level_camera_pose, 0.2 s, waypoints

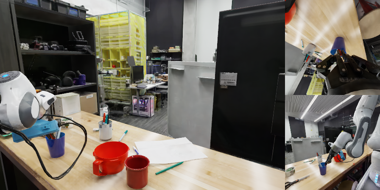R -397 326 704, 0 81 58, -95 18 -25, 11. Camera 442, 0 21 98, 100 1 0
R401582426500581558405518475011

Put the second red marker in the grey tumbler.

R401579425500582558405518475000
